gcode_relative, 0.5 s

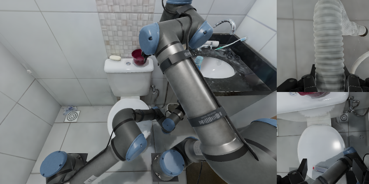R 439 -199 914, 18 18 -97, -4 -98 -19, 74. L 420 -541 587, 70 -72 -1, 72 70 -2, 41. Camera -76 -115 1300, 62 -2 -78, -1 -100 2

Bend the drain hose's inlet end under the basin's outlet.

T1 G91 G1 X0.0 Y0.0 Z0.0 A0.0 B0.0 C0.0 S74.0
T2 G91 G1 X16.4 Y-5.3 Z0.7 A0.0 B-1.1 C-0.5 S0.0
